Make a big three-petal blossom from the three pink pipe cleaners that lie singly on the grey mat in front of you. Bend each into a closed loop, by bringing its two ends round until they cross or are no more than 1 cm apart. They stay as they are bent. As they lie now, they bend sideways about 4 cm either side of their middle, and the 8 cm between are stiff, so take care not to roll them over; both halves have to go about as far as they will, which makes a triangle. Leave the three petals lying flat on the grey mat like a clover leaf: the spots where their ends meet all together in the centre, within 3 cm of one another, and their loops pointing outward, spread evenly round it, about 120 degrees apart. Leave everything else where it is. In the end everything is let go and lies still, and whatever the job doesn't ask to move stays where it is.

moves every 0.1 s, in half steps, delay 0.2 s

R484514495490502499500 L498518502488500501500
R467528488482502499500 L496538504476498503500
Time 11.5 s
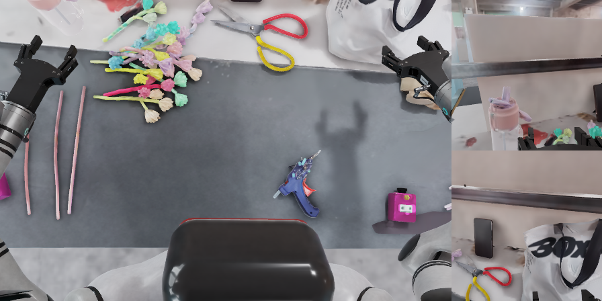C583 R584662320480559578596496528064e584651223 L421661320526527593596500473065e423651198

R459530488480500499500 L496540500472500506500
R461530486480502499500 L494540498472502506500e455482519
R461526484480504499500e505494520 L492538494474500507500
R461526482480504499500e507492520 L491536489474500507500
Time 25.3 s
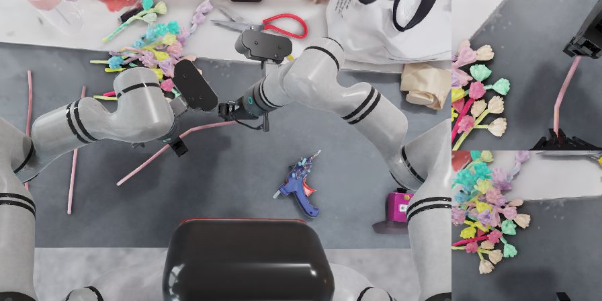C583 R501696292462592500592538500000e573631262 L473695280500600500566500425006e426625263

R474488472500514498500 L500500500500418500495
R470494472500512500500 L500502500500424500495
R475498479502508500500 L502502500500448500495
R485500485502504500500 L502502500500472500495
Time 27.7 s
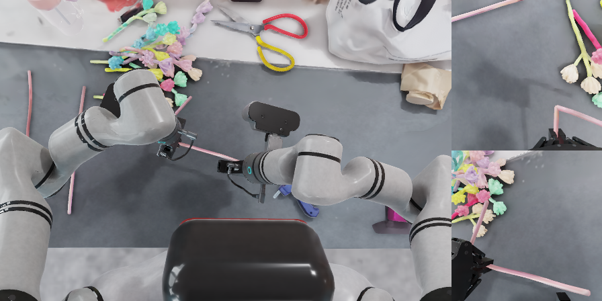C583 R502698264462592504592538490000e579640249 L474696278500600500539500592006e430632259

R486468529502468500500 L498498504500588500495
R482478529502472498500 L498498504500572500495
R483484525500476498500 L498500502500558500495
R485490519500482500500 L500500502502544500495
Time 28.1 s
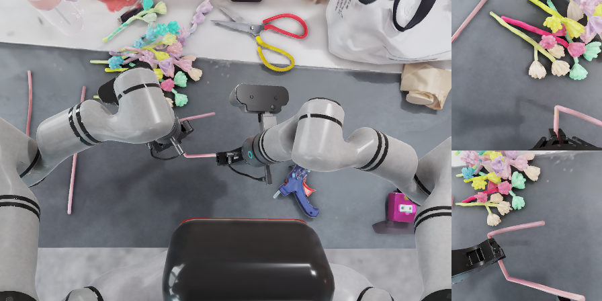C583 R500693268462592495592538512000e579634256 L474695279500600500587500549006e426627262

R487494515500488500500 L500498502502530500495
R487496513500492500500 L500498502500524500495
R487498511502492500500 L500500502500522500495
R489498509502492500500 L500500500500520500495
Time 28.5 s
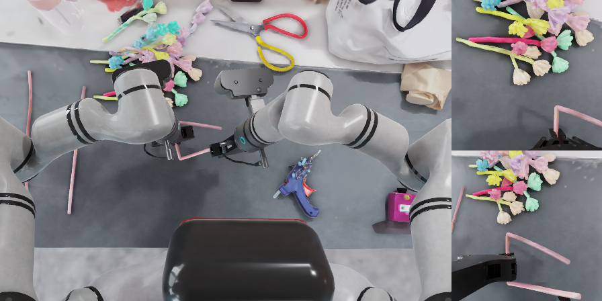C583 R497692273463593490590538523000e574630262 L473695279500600500598500518006e425624264

R489498509500492500500 L500500500500518500495
R487498509500492500500 L500500500500518500495
R490496507 L500500500500514500495
R494496504 L500498502
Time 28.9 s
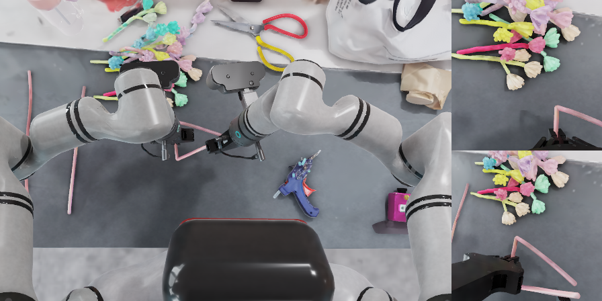C583 R495692275464593489588538528000e572629263 L473696279500600500600500503006e425623264

hold
hold
hold
R517478489
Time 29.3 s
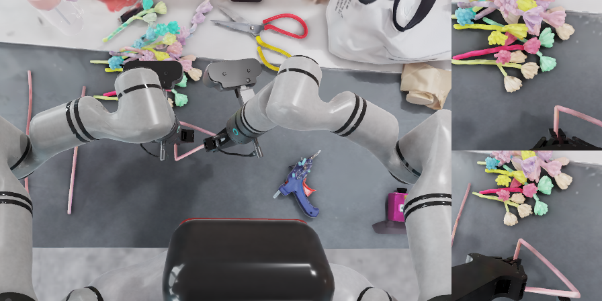C583 R495692275464593489588538529000e572628264 L473695279500600500600500500006e425622265

R537460476
R548460475
R529480488 L479502483496484502495
R510496499 L456506465494470506495
R504502500 L444508459492466508495
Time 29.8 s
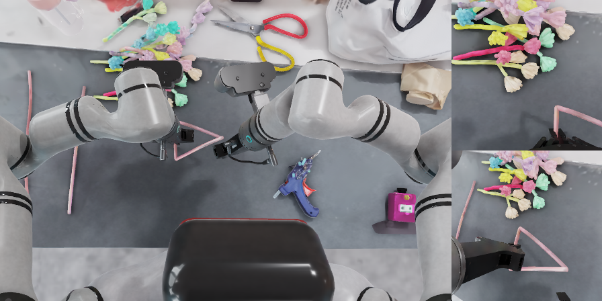C583 R500685271464592489588538530000e576627264 L473695279500600500600500503006e424623264

R504502500 L446508459492468508495
R504502500 L446506459492468508495
R504502500 L448506459492466508495
L446508459492466508495
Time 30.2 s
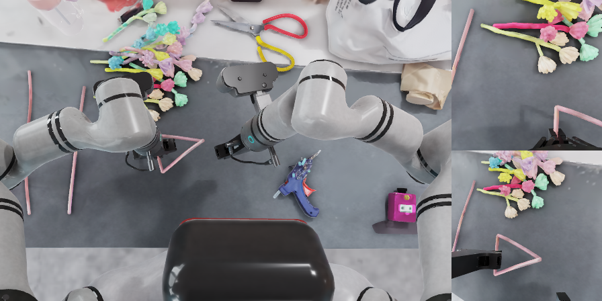C583 R501684271464593489588538529000e577626263 L462697271495600494596506527006e418625260

L446508457491466510495
L446508457493466510495
L448508459493466510495
L446512459493466512495e463492474
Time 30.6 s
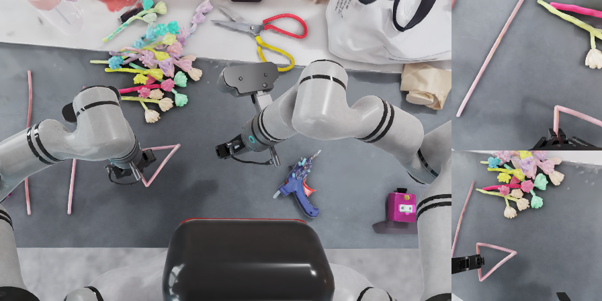C583 R501685271464593489588538529000e577626263 L450698261492599486584515552006e411627253

L448514459493468512495e463488474
L448518459495468512495
L450520459495468512495
L469514474496482508495
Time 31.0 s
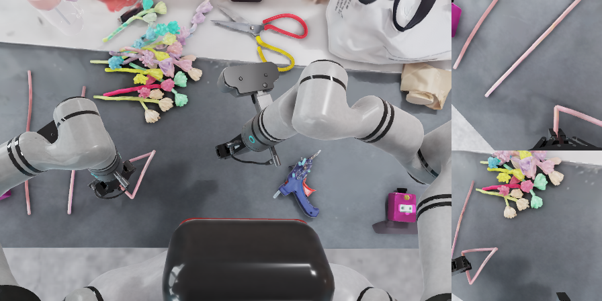C583 R501685271464593489588538529000e577626263 L441700254488597480569523568006e405627248

L473514480498484508495
L471516478497480510495
L469516476498480508495e485494483
L481510485498488506495e486490491
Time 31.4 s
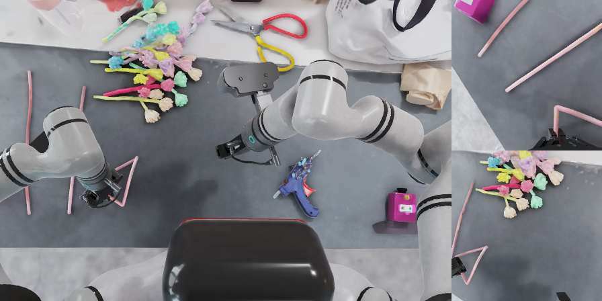C583 R501685271464593489588538529000e577626263 L435704248486596475556528578006e402628243

L490514491
L498518498
L500518498
L502516498
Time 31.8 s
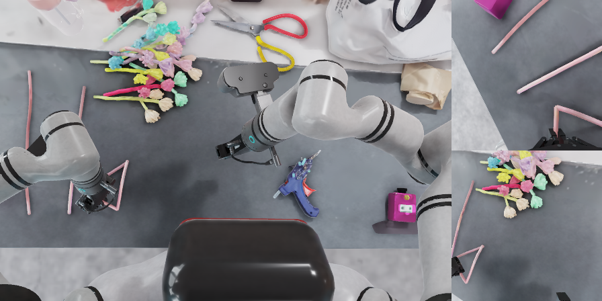C583 R501685271464593489588538529000e577626263 L431706246484595473549531581006e400627241

L502512498
L502510498
L500512496
L500514496
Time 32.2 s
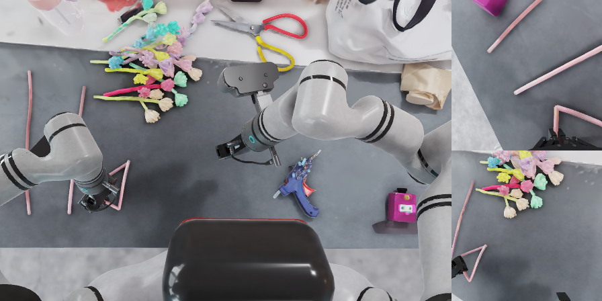C583 R501685271464593489588538529000e577626263 L431709246484595473549531581006e401628241

L500512498
L502506498
L502502498
hold
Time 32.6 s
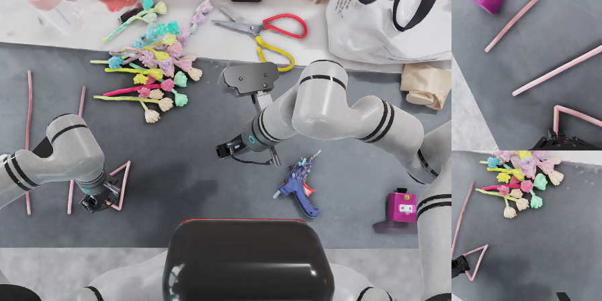C583 R501685271464593489588538529000e577626263 L431711246484595473549531581006e401629240

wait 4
L500502498500500500514
L500504498500500500509
L502502500500500500506
L502498502
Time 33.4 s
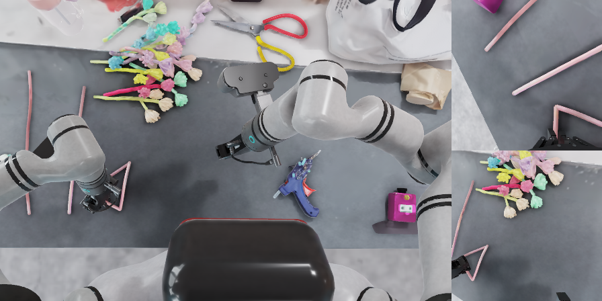C583 R501685271464593489588538529000e577626263 L431711246484595473549531581011e401629240

L504474508500500500506
L507454514500500500506
L494466530504514494500
L482486537505530486500
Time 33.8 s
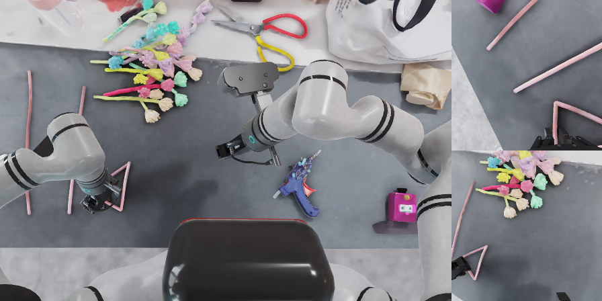C583 R501685271464593489588538529000e577626263 L432708246484595472549532581018e401628241

L476494539505532486500
L474494537505530488500
L474494537507532488500
L474496537507532488500
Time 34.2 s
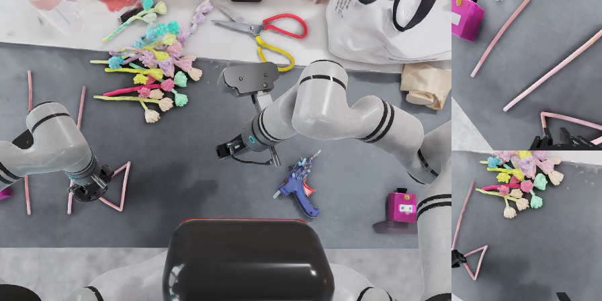C583 R501685271464593489588538529000e577626263 L429705253487597478568524569020e397623241

L474498537507530490500
L474498539507530490500
L476498537507532490500
L474498537507532490500
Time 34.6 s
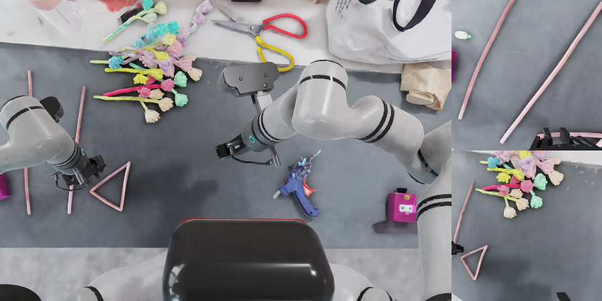C583 R501685271464593489588538529000e577626263 L424705261491598485586515549020e393618239

L476500537508532492500
L474502539508530492500
L476504535508530492500
L480502529506524494500
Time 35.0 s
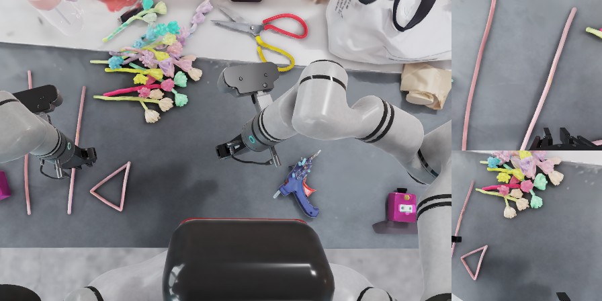C583 R501685271464593489588538529000e577626263 L420705268495600492597507525020e390614237

L485502523504518496500
L491500516504508498500e498504494
L493498512504508498500e498506492
L493502512504512498500
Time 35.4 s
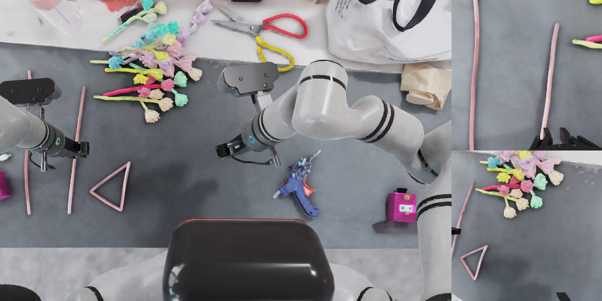C583 R501685271464593489588538529000e577626263 L416706274498600497600502509020e389613235

L491502516504510498500
L491502516504512498500
L491500516504512498500
L491500512502508498500
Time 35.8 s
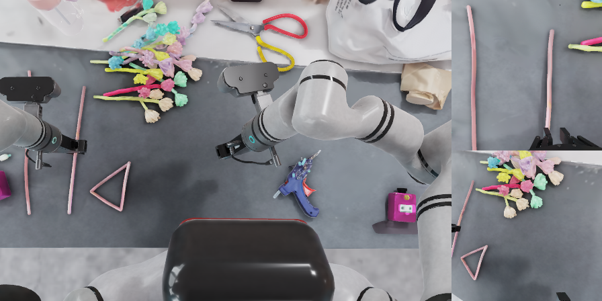C583 R501685271464593489588538529000e577626263 L415707276499600499600501500020e389613234

L494498508
L498498504
L500498504
L500498504
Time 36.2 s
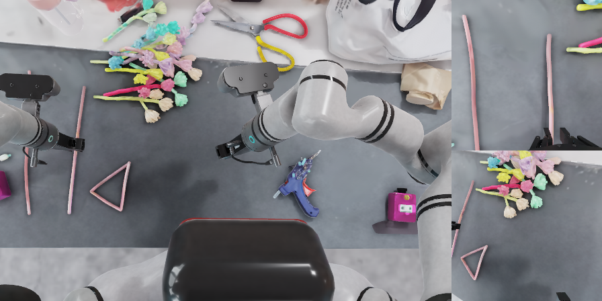C583 R501685271464593489588538529000e577626263 L414707277500600499600500495020e389613234

L500498504
L500498504
L500498504
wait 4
R500500508 L498508500
R499502514500502500500 L498516500
R497502516500504500500 L498522496
R497502518500504500500 L500524494
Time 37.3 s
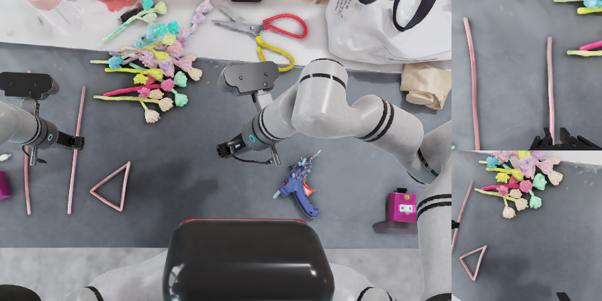C583 R502685271464593488588537529000e577626263 L413707278500600500600500495020e389613234

R497502518502504502500 L500518496
R495500518502504502500 L502512496
R497502516 L500508496500502500480
R497502518500504500500 L500508494500502500480
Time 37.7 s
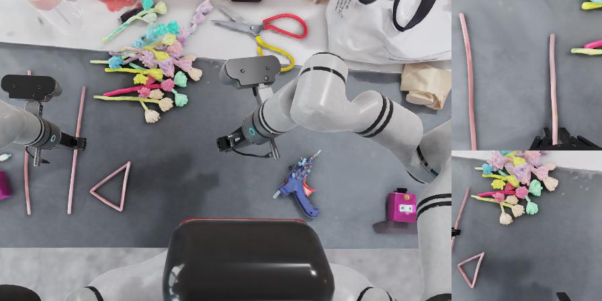C583 R502686275464593490589537526000e576626264 L413711278500600500600500495020e389615233

R497502518 L500506494498500500491
R495502518500504502500 L502504494498500500495
R495500516500504502500 L502502496500502500495
R495500516500504500500 L502502496500502500495
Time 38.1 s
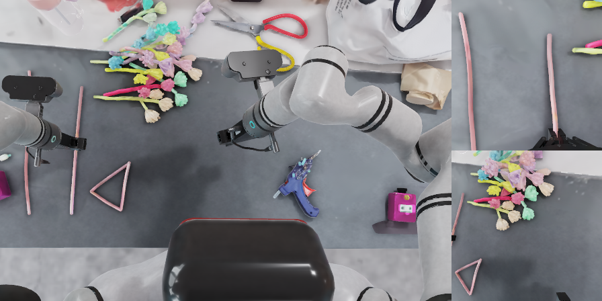C583 R502687278464593490590537524000e576626264 L413711278500600501600500495006e389615233

R495502518502504500500 L498476496
R495502518 L500450498
R497502516500504502500 L510436503500516500495
R497502518 L524436501500532500495
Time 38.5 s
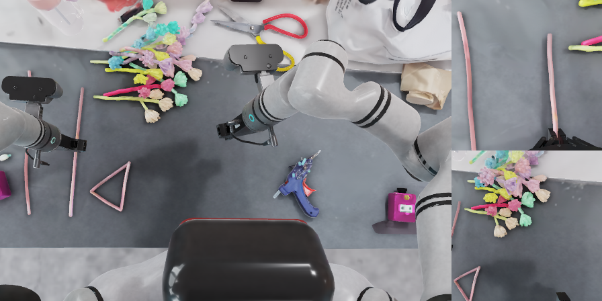C583 R502688281464593492590537521000e576625264 L414708277500600500600500494006e389614233

R495502518500504500500 L540446500502536500495
R495500516 L550456499502536500495
R495500516502504502500 L560472495500538500495
R495502516 L566486494500538500495
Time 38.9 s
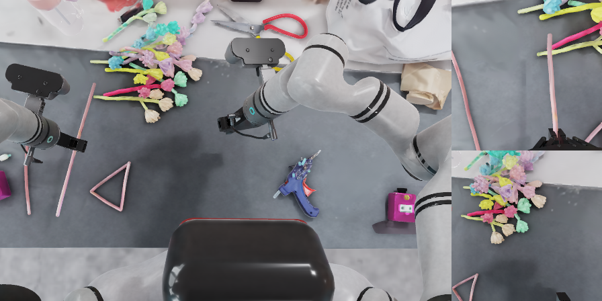C583 R502689284464593492591537519000e575625265 L420697277500600500596500473006e388608236

R497504516500504502500 L573494492502538500495
R497502518500506500500 L572496494502538500495
R495500518 L572498496500538500495e538526544
R495500516500502502500 L572500500500538500495e544526545
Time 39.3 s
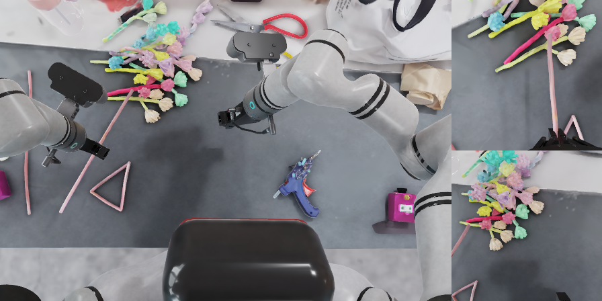C583 R502689288463593494592537515000e575625265 L436694275500600500584500445006e393609245

R495502516500504502500 L576502502500538498495
R495502516 L574500506502540498495
R495502518500504500500 L571500512502538500495
R495500518 L573502514500538500495
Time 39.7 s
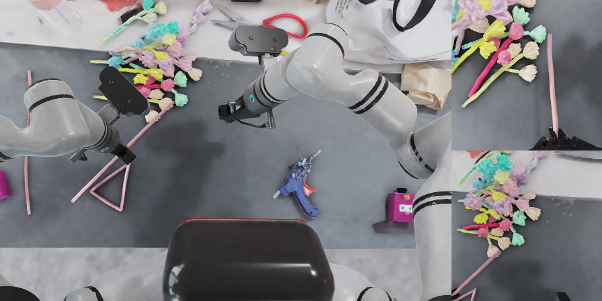C583 R502690291463593495592537513000e574625265 L448694275500600500568500427006e401613253

R493498510 L546500509500522498495
R494500508502502502500 L538500506500518500495
R495500510 L542502508500524500495
R497502510500504502500 L548502507500524498495
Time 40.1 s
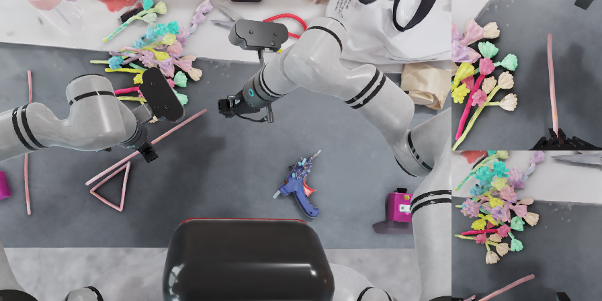C583 R502691293463593496592537512000e573624266 L460695277500600500551500414006e410614261

R498500506 L526502503500512500495
R496500506 L522500503502510500495
R498500506 L524500505502512500495
R496498506 L524500505500512500495
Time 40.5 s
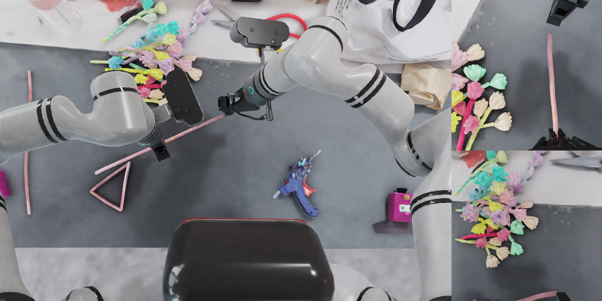C583 R502691295463593496592537510000e573624266 L467695278500600500539500408006e416614265

R494498504 L520500505500510500495
R494498504 L516500501500508498495
R496498504 L516500501500508498495
R496498504500502500500 L514500501500508500495
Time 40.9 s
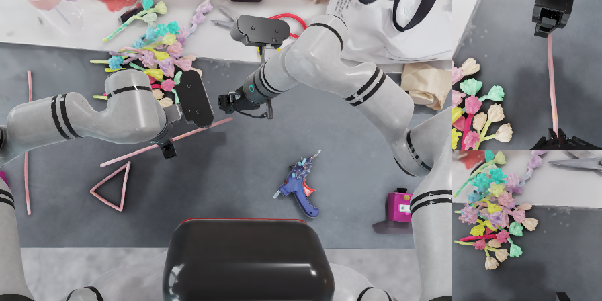C583 R502691296463593496592537510000e572624266 L471695279500600500532500405006e420614267

R496498504 L516500501500508500495
R496498504 L512502501500506500495
R496498502 L508500498
R496498502 L504500500
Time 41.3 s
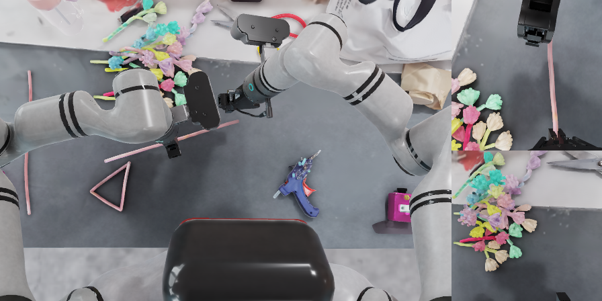C583 R502691296463593497592537509000e572624266 L473695280500600500527500404006e422614267

R496498502
R496498502
hold
hold
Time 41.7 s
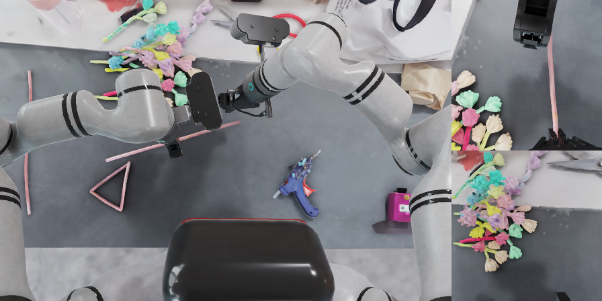C583 R502691296463593497592537509000e572624266 L474695280500600500527500404006e423614268

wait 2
R500528500
R500558500 L500500500500504500495
R509554490498506500500 L500500500500478500495
R509530488498512500500 L500500500500450500495
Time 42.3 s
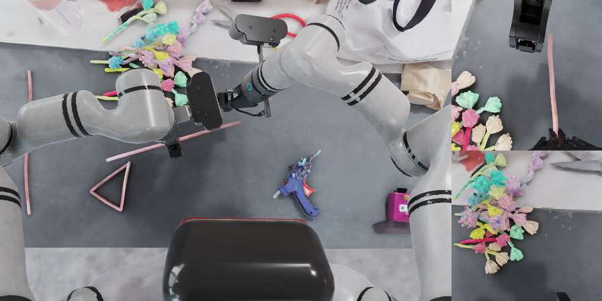C583 R501695297462593497592538510000e572625266 L474695280500600500526500403006e423614268

R507512484500516500500 L500500500500428500495
R503502478500516500500 L498500500500412500495
R494494470500516500500 L500500500500412500495
R486492465500518498500 L500500500500412498495
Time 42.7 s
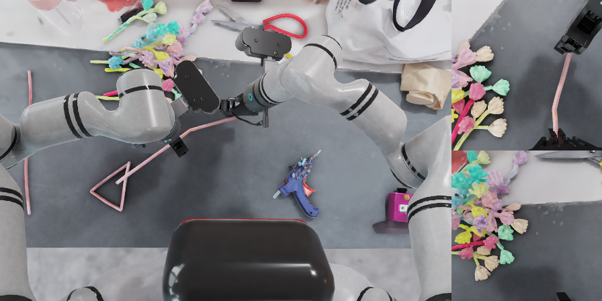C583 R502700295462592500592538500000e573630262 L474695280500600501565501424006e424616267

R476492461500516500500 L500502500500418498495
R472492460500514500500 L498502498498426500495e509534484
R480494471498508500500 L500500498498450500495e509528488
R487496479500504500500 L500502498500472500495
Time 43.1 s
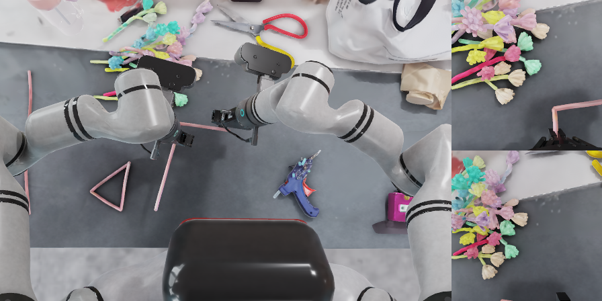C583 R497697287462592507591538486000e574633259 L473695280500600500599500487006e424621265

R502498496 L500500500500486500495
R510498503
R510470505
R504442498
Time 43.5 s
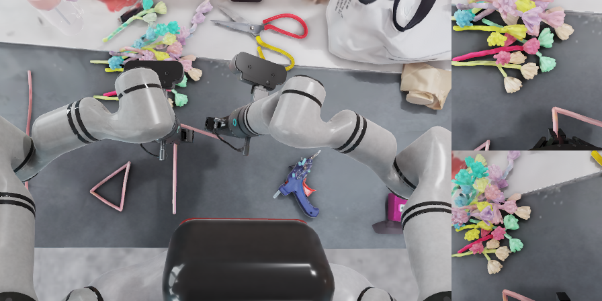C583 R495696285462592507591539485000e572634259 L473695279500600500600500499006e425624264

R496442496
R510476471 L500500500500454500495
R519498443 L500500500500408500495
R516506457 L500502498500444500495
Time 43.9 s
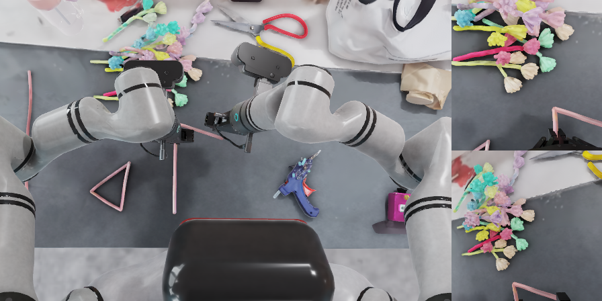C583 R496687284462592507591539485000e572631262 L473695279500600500600500507006e426624264

R516510459 L500502498500446500495
R519514443 L500500500500414500495
R515512455 L500502498500444500495
R514516457 L500502498500442500495
